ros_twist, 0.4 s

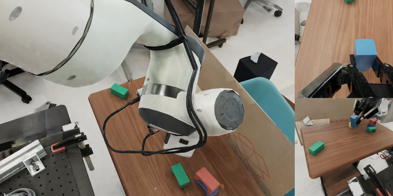R 571 67 91, -10 58 -81, 99 17 0, 29. Camera 373 -326 727, 24 59 -77, 93 -38 0

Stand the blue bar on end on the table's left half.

twist: {linear: {x: 0.049, y: 0.086, z: -0.042}, angular: {x: 0.46, y: 0.06, z: 0.02}}
gripper: {position: 0.000}
